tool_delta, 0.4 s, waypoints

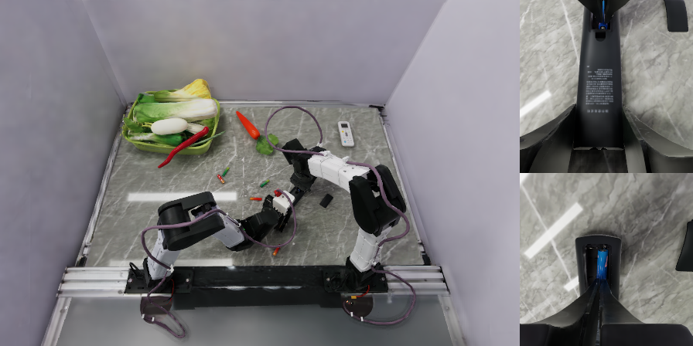R 178 914 510, 26 90 35, 79 1 -61, 5. L 104 935 422, 58 34 74, 78 0 -62, 47. Camera 953, 2 85 52, 100 -2 0

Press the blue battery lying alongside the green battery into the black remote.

R500506513499500501499 L500500500500500500454
